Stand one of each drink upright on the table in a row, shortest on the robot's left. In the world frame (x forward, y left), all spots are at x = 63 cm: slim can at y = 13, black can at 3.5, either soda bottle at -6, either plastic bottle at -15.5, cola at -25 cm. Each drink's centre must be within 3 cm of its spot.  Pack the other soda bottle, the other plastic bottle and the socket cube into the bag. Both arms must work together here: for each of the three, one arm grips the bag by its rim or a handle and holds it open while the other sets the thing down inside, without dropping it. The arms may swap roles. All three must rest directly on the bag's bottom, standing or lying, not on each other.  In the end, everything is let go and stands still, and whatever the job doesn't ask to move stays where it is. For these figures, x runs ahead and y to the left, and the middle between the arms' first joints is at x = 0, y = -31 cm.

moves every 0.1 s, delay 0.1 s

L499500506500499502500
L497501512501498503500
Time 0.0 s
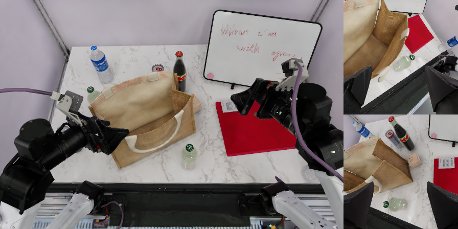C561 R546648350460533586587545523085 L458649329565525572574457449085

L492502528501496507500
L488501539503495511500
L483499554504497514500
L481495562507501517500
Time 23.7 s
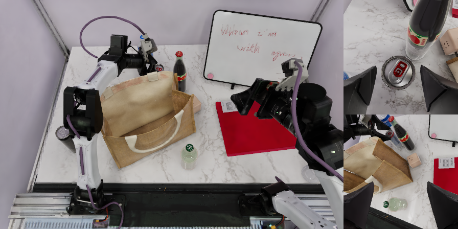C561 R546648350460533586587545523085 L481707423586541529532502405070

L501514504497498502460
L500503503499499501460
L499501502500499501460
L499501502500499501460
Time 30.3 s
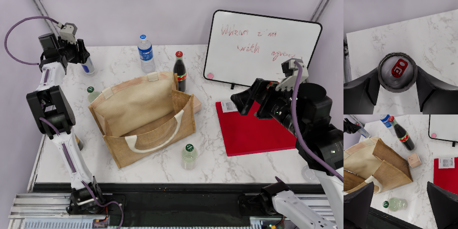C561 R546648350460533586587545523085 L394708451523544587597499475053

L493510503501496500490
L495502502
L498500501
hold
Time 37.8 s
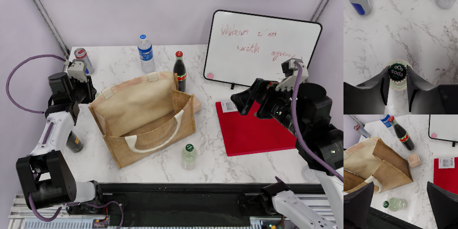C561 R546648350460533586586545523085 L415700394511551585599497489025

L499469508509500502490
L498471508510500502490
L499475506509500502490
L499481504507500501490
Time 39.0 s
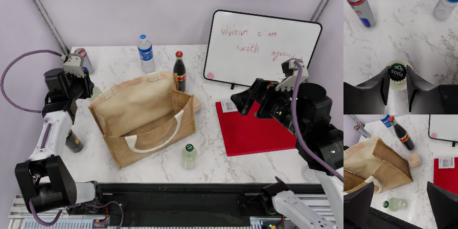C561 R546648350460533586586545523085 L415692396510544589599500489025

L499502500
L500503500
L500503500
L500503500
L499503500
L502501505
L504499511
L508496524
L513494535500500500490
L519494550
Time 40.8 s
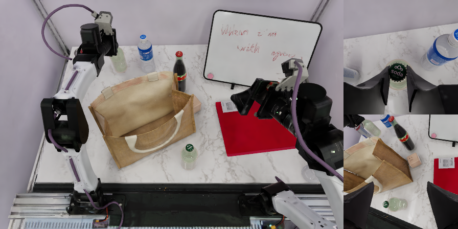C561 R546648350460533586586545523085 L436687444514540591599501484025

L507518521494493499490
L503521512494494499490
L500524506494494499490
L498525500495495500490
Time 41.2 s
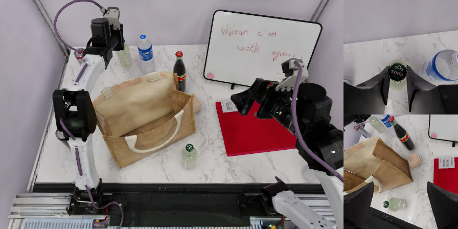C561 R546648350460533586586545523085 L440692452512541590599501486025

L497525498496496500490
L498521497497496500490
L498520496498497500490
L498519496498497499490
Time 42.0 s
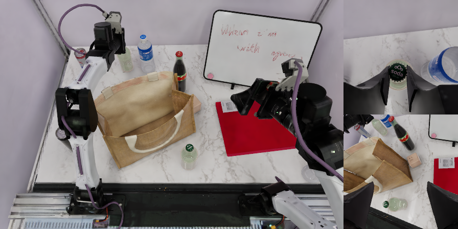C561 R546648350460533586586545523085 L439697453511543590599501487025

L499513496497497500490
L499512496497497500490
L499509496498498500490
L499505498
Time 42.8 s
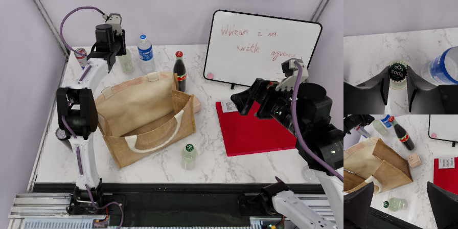C561 R546648350460533586586545523085 L439700453509543590599500490026

L499503497
L499503497
L499503497
L500503497
L500503497
L500503497
L500503497498500500523
L500503497498500500523
L500503497498500500522
L500505497
L499506497497500501500
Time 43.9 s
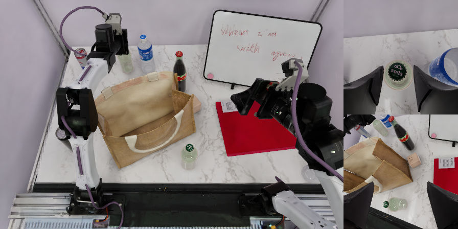C561 R546648350460533586586545523085 L439699453509542590599500490048

L499507497497500501500
L499507497497500500500
L499502492497500500500
L499497488497500500500
L498486479
L497474473
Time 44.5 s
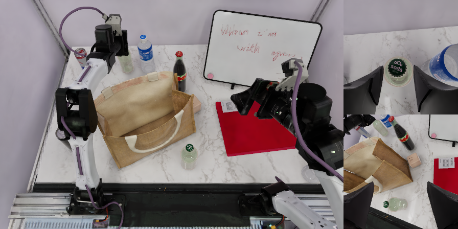C561 R546648350460533586586545523085 L439699451509544589599500490048

L492470463499499500500
L487472456499498500500
L475484444496495500520
L466496436494493500520
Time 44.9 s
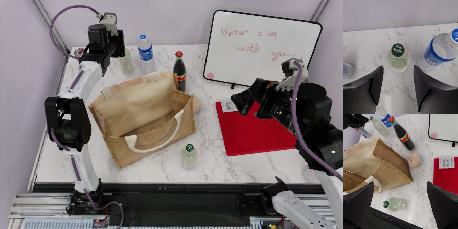C561 R546648350460533586586545523085 L438688439509543590599500490050

L454507430492490500528
L448512428491488499515
L449515427491487499511
L452517427492487499500
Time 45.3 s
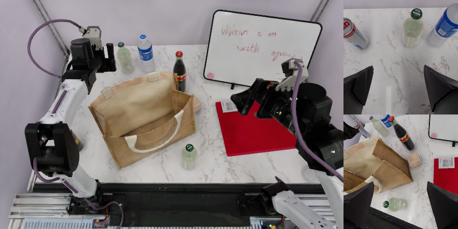C561 R546648350460533586586545523085 L425686416501547588600500499081

L456521426492486498500
L457523425492486498500
L461523426492485498500
L465523427493486498500
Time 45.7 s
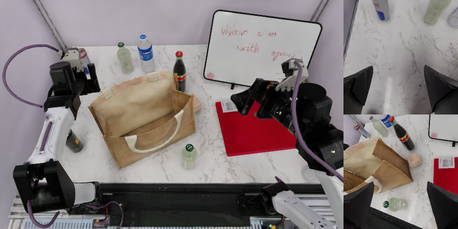C561 R546648350460533586586545523085 L411688392489550586599500513082

L472523428493486498500
L475524427493486498500
L481524429493486498500
L485524431493487497500
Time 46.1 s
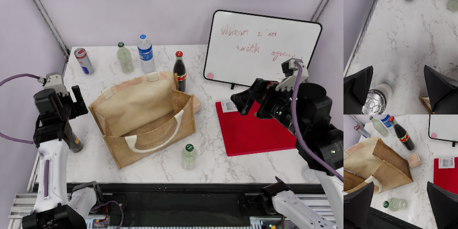C561 R546648350460533586586545523085 L401689369475549584596500529082

L490524441492489497500
L493525450492490497500
L498525465491494496500
L500524475491497496500
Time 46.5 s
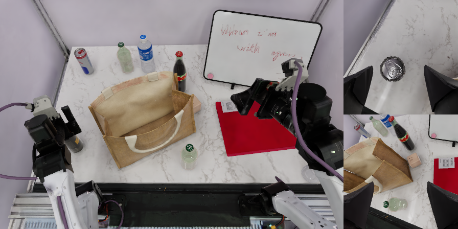C561 R546648350460533586586545523085 L396690350462546580590500543082

L501521486491499495500
L502518494492501496500
L502515499493502496500
L502513500494502497500
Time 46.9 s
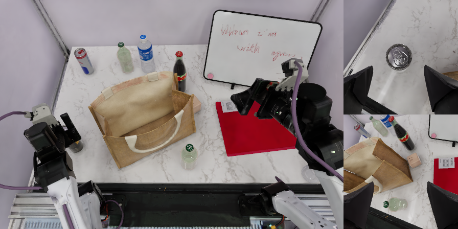C561 R546648350460533586586545523085 L396692345459548578589500546082

L501512501494502497500
L501512501494502497500
L501511502495502497500
L500508501496501498500
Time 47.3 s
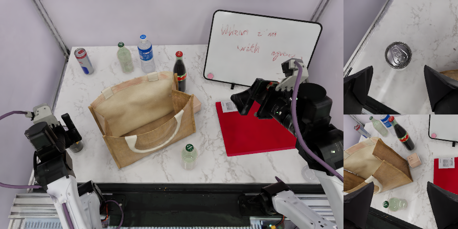C561 R546648350460533586586545523085 L396694345461551576589500545082

L500503500
hold
hold
hold
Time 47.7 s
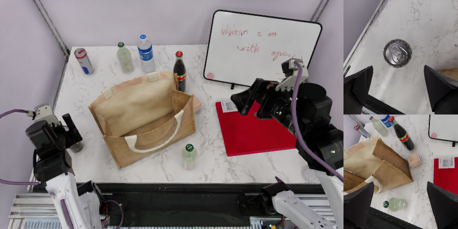C561 R546648350460533586586545523085 L397696345463554575590500544082

L498504503
L496510506
L492521513
L489527519
L487525523504500502500
L486519525506500503500
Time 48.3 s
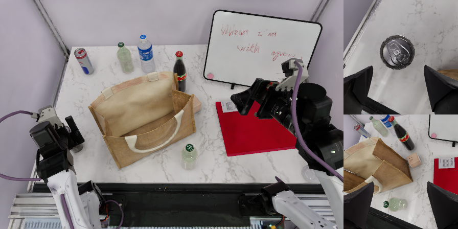C561 R546648350460533586586545523085 L396705346464559572590500544082

L487508524508500504500
L488502522508500505500
L491495517508500505492
L493492513507500504492
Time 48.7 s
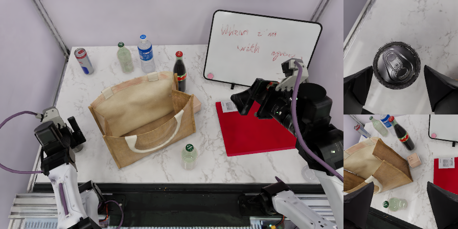C561 R546648350460533586586545523085 L394713351464560572590500544081

L495489510506500504494
L496490508505500503500
L497492506504500502500
L497493506504500502500
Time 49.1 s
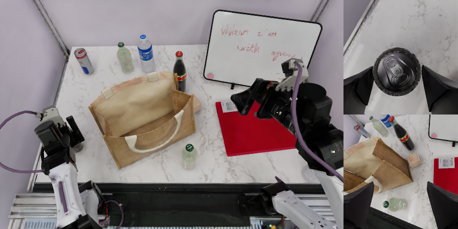C561 R546648350460533586586545523085 L393713352464557573590500544074

L498494505503500502460
L498495504503500501460
L499498502501500501460
L499498501501499501460
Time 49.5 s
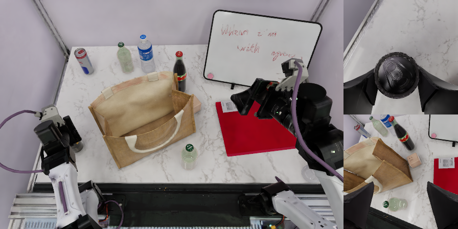C561 R546648350460533586586545523085 L392711353463555575590500544057

L499498501501500500460
L499498501501499500460
L499494501
L499490501
L499482501
L499474501
L499471501
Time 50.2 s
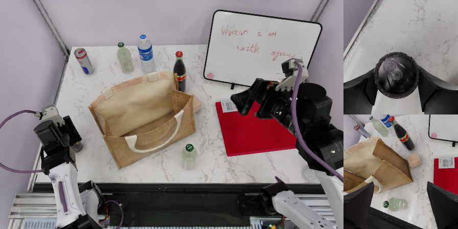C561 R546648350460533586586545523085 L392711353463556574590500544057

L498468502
L498471503504500502490
L498476503504500502490
L498479503504500502490
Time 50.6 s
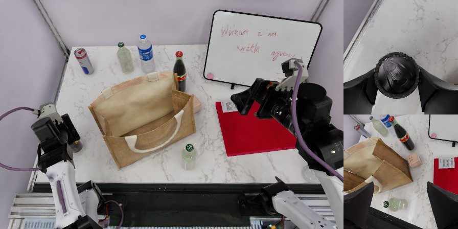C561 R546648350460533586586545523085 L393708352464558573590500544057

L498479504504500502490
L497478505505500503490
L497477505505500503490
L497479506505500503490
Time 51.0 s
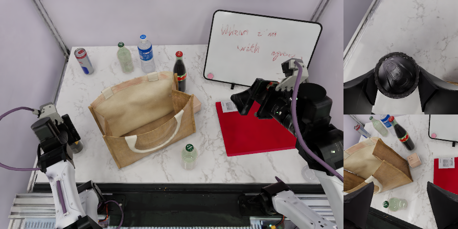C561 R546648350460533586586545523085 L393708352464558573590500544057

L498485504504500502490
L499493502
L500498500
hold
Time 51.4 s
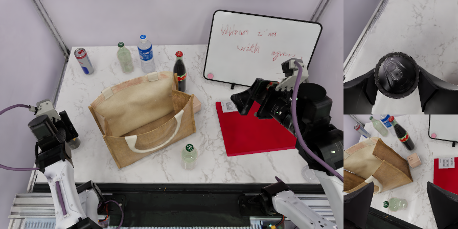C561 R546648350460533586586545523085 L392703353463555575590500544057

hold
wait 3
L501499505
L501497511500502500490
L503494524500504500490
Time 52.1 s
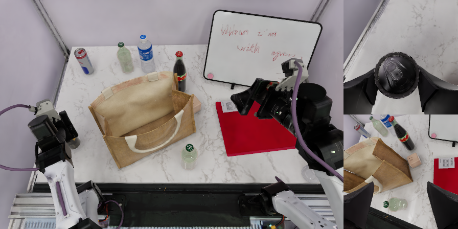C561 R546648350460533586586545523085 L392703353463555575590500544057

L503490536501506500490
L505485553502508501490
L505481565504508502490
L508479577506509502490
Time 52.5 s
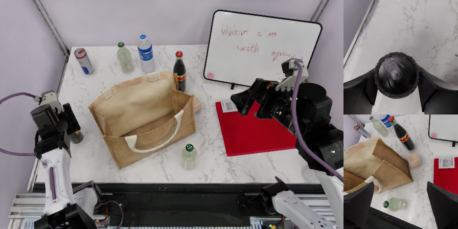C561 R546648350460533586586545523085 L395703363470559575593500536057

L509479583507509502490
L511481585507508502490
L512483586506507502490
L514486586506506501490
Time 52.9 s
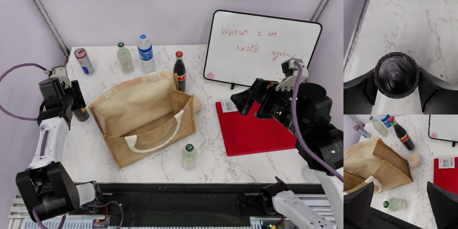C561 R546648350460533586586545523085 L399700387480558579597500524057

L516489585506506501490
L517493583505506501490
L518495582504506501490
L519499581504505500490
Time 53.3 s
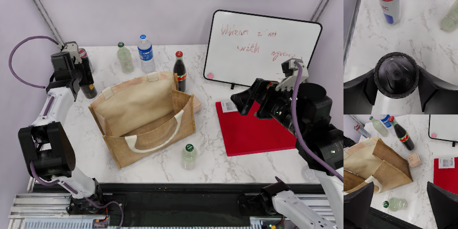C561 R546648350460533586586545523085 L404699413487557581599500515057

L520502579503505500490
L520508568501505500490
L519513558499505500490
L517516542497504500490
